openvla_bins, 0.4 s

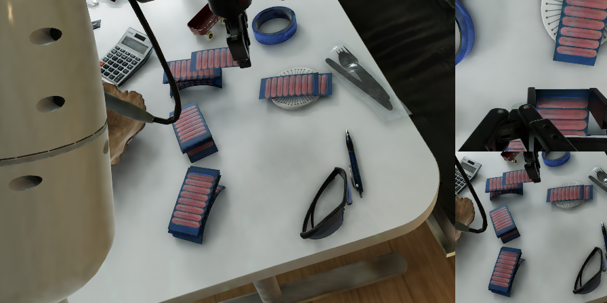R 33 -186 928, 23 57 79, -1 81 -59, 56. Camera 717, -25 -57 -78

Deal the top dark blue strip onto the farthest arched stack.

98 127 149 127 120 127 129
